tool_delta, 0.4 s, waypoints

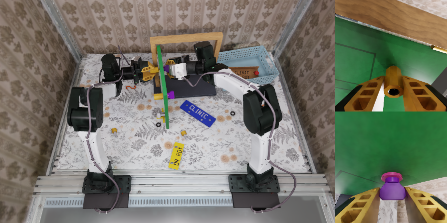R -17 727 633, -90 33 28, -8 -77 63, 33. L -87 725 619, 99 0 12, -4 -95 31, 24. Camera 950, -3 87 49, 100 3 0

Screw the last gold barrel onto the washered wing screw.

R499500500500500500467 L500501500501500539476
